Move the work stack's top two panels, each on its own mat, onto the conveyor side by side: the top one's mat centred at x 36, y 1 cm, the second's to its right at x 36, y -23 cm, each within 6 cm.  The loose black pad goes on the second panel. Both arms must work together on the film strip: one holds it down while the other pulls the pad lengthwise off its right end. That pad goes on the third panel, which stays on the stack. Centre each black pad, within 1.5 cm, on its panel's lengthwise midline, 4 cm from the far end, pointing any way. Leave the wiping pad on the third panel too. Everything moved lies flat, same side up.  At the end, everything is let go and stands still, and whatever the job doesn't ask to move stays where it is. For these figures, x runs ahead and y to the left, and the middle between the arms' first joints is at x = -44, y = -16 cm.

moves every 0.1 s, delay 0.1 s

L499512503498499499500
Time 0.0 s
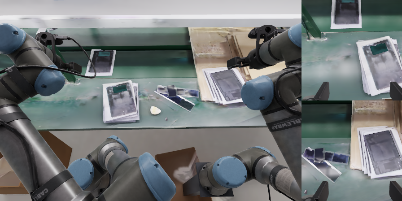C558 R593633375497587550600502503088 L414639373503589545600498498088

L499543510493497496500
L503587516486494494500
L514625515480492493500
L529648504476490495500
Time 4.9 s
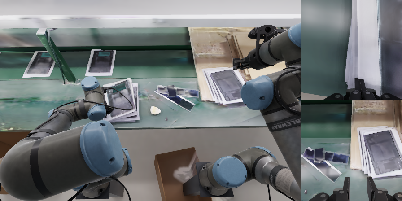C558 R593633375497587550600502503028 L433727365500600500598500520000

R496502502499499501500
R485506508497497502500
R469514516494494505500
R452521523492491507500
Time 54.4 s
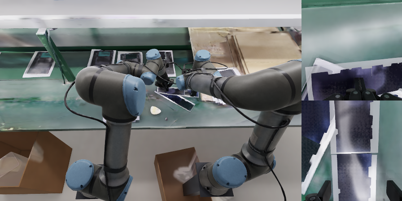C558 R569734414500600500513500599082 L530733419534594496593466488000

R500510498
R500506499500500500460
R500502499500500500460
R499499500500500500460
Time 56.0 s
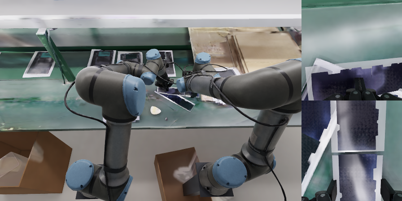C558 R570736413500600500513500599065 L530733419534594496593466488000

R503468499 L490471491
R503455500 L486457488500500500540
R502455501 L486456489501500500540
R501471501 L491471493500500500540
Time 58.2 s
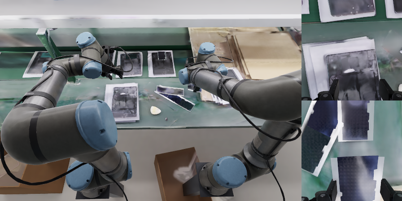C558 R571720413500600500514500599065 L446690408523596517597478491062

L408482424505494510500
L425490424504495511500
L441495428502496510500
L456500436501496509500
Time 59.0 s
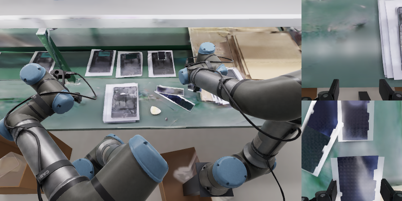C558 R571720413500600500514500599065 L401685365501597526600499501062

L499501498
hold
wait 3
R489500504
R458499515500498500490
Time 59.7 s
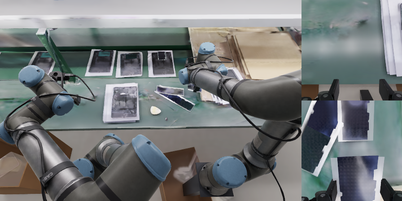C558 R571720413500600500514500599065 L400685363500597526600500501062

R412498527500496500490
R366499531500494500490
R402501518500496500490
R384504508500495500490
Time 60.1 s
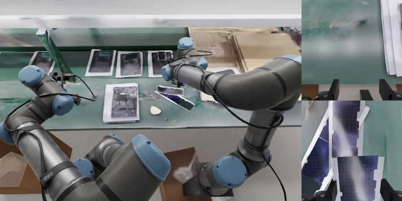C558 R540720424500600500509500600065 L400685363500597525600500501062

R363506495500495500490
R375505495500495500490
R382508479499495500490
R385510468499495500490
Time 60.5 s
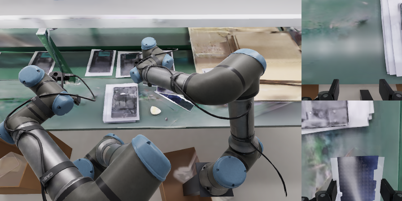C558 R498721425500600500503500600065 L400685363500597525600500501062

R396508471500496500490
R424508471500497500490
R453505479
R459504482
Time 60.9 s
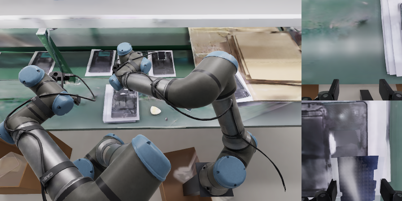C558 R464724417500600500499500600065 L400685363500597525600500501062

R490502494
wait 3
R498505496
R495509494
R495511494
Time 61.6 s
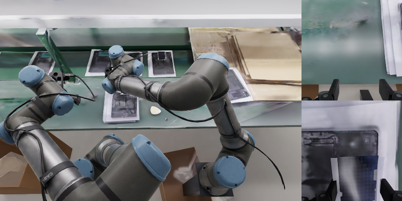C558 R458725414500600500498500600065 L400685363500597525600500501062

R498510497
R500506498
R501504498
R501502498500500499518
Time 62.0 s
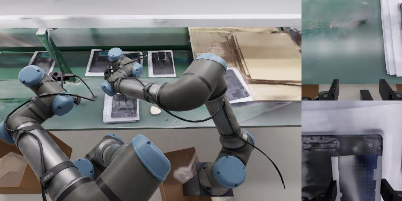C558 R457728413500600500498500600065 L400685363500597525600500501062

R501502499500500499518
R501501499500500499518
R500501500500500500513
R500495500
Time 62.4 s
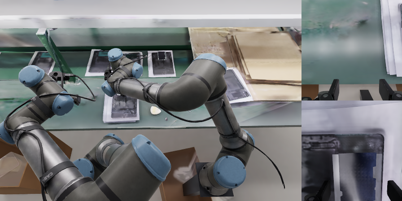C558 R457728413500600500498500600083 L400685363500597525600500501062

R499490500
R505473500
R509458501
R509466501
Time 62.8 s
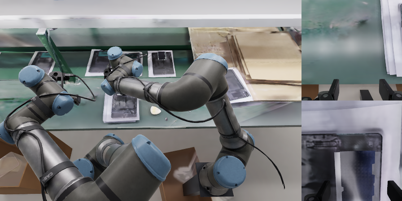C558 R458723412501600500498500600083 L400685363500597525600500501062

R504484501
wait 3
R504500499500501500500
R512502493500505500500
R526506485500511500500
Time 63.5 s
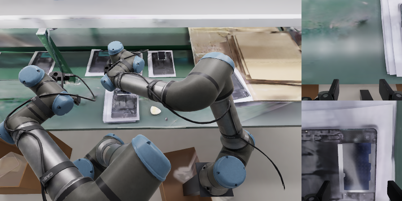C558 R460717412500600500499500600083 L400685363500597525600500501062

R539510476500517500500
R550513470500521500500
R557516464500524500500
R563517460500525501500
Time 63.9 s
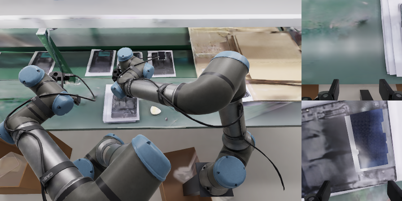C558 R473721403501600500520500598083 L400685363500597525600500501062

R565518458500526501500
R563517459500524500500
R555516464500521500500
R545513471500516500500
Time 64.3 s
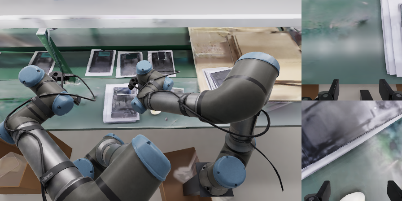C558 R495728387500600500549500587083 L400685363500597525600500501062

R528508482500510500500
R513504491500504500500
R503501498
hold
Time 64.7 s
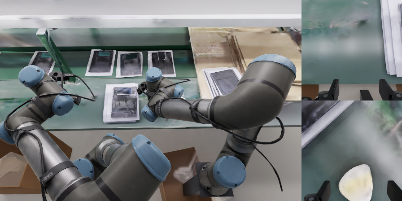C558 R505731381500600500558500581083 L400685363500597525600500501062

hold
hold
R502504497500500500489
R503507495500500500489
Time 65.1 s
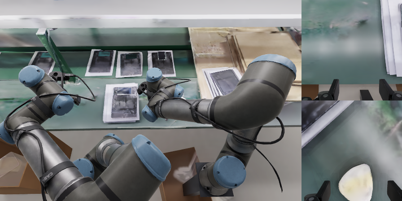C558 R505731381500600500558500581083 L400685363500597525600500501062

R504511494500500500490
R502511495
R502512496
R501511498
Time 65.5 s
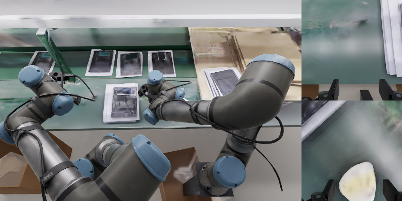C558 R506734379500600500558500581073 L400685363500597525600500501062

R500507499500500500488
R500504499500500500487
R500502499500500500479
R500502499499500499490
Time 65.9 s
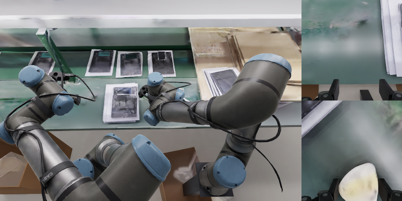C558 R506736379500600500558500581060 L400685363500597525600500501062

R500501499499500499490
hold
R500486500
R500471500
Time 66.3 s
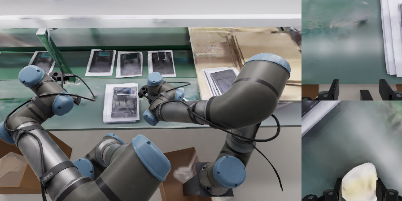C558 R506736378500600499558500581050 L400685363500597525600500501062

R499458500
R499457501
R499472501
R500487501
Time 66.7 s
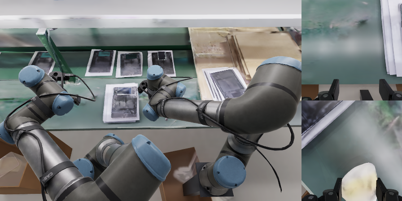C558 R506723378500600499558500581050 L400685363500597525600500501062

hold
hold
R490499502
R462499507
R427501512
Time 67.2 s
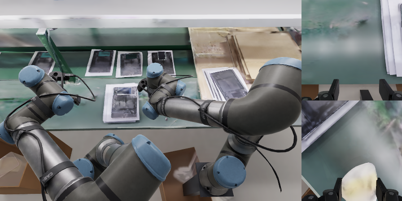C558 R504721379500600500558500581050 L400685363500597525600500501062

R400505512
R393510507
R404512500
R434511497
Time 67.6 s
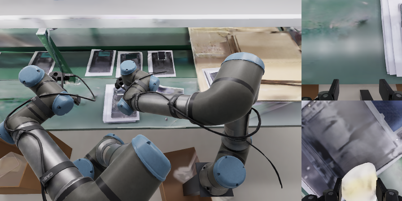C558 R471723384500600500558500581050 L400685363500597525600500501062

R469506497
R492503499
hold
hold
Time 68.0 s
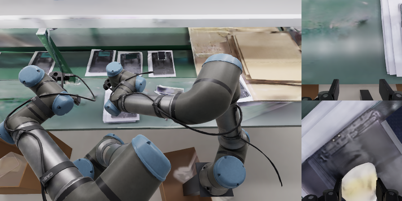C558 R459725384500600500558500581050 L400685363500597525600500501062

hold
R500504499
R500507499
R500508499
R500507499
R500504499
R500503499
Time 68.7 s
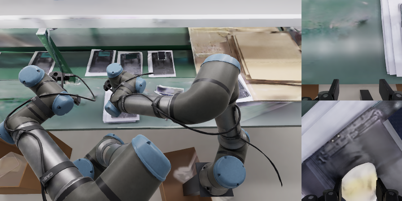C558 R458727384500600500558500581050 L400685363500597525600500501062

R501501499500500500525
R501501499500500500525
R501500499500500500524
R500500500500500500510
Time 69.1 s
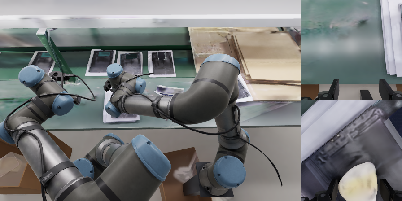C558 R459728384500600499558500581070 L400685363500597525600500501062

R500495500
R500489500
R501471499
R502456499
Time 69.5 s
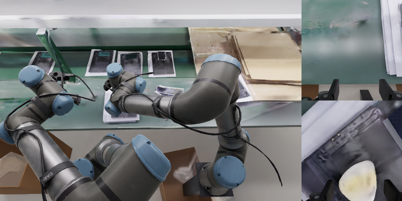C558 R459725384501600499558500581075 L400685363500597525600500501062

R509446495
R516445492
R522446489
R524447488
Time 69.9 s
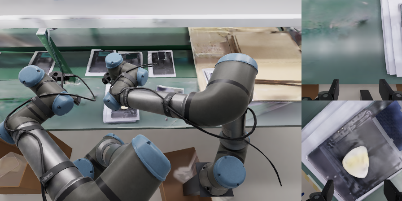C558 R463707382501600499558500581075 L400685363500597525600500501062

R516466492
R507485496
hold
hold
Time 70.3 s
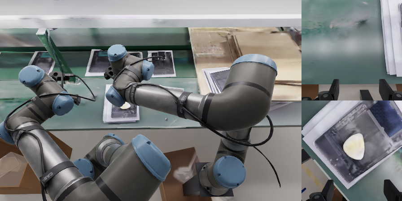C558 R467696379500600500558500581075 L400685363500597525600500501062

hold
hold
hold
hold
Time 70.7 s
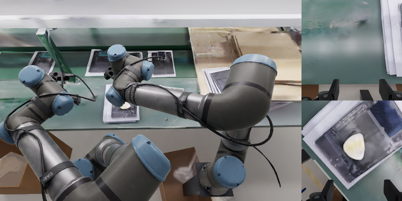C558 R467696379500600500558500581075 L400685363500597525600500501062

hold
hold
hold
hold
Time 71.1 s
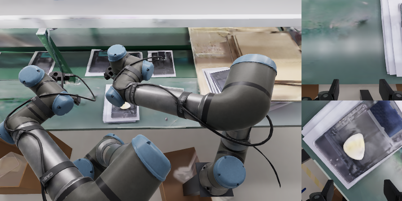C558 R467696379500600499558500581075 L400685363500597525600500501062

hold
hold
hold
hold
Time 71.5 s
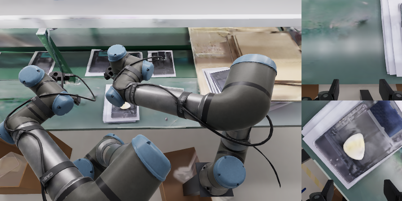C558 R467696379500600499558500581075 L400685363500597525600500501062

done
